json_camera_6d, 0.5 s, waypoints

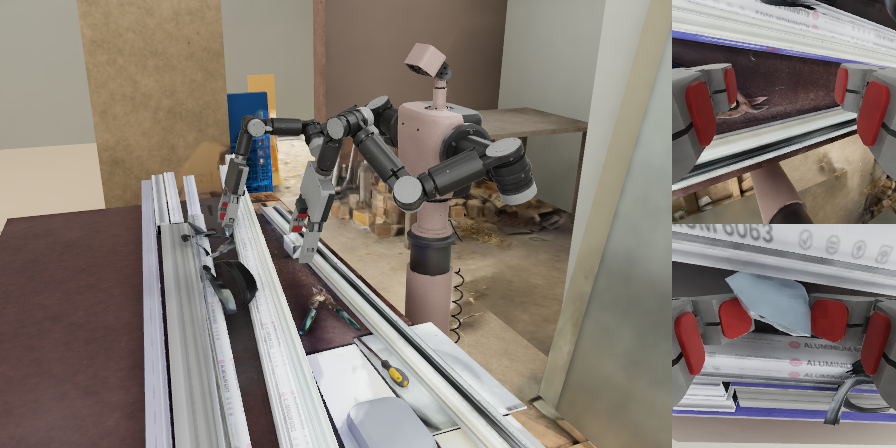R -437 11 2373, -27 93 23, 35 32 -88, 22. L -106 61 1796, -26 73 63, -25 -68 69, 106. Camera 866, 0 -94 -34
{"right": {"position": [-0.437, 0.011, 2.373], "rotation": [0.898, 0.156, 0.412, 0.349, 0.319, -0.881], "gripper": 0.022}, "left": {"position": [-0.106, 0.061, 1.796], "rotation": [-0.932, -0.024, -0.361, -0.250, -0.681, 0.688], "gripper": 0.106}}

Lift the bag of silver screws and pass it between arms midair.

{"right": {"position": [-0.440, 0.001, 2.369], "rotation": [0.857, 0.370, 0.359, 0.239, 0.331, -0.913], "gripper": 0.012}, "left": {"position": [-0.105, 0.062, 1.794], "rotation": [-0.932, -0.024, -0.361, -0.250, -0.680, 0.689], "gripper": 0.106}}
